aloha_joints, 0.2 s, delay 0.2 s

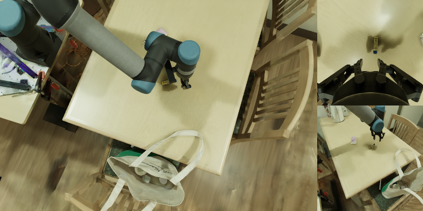R joints -187 -49 94 -135 -90 -220, 668 54 69, 0 0 -100, -54 84 0, 50. Camera 681 -322 1119, -7 21 -97, 95 31 0
[-3.261, -0.855, 1.640, -2.358, -1.572, -3.836, 0.59]

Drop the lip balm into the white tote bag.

[-3.271, -0.888, 1.720, -2.404, -1.570, -3.824, 0.59]
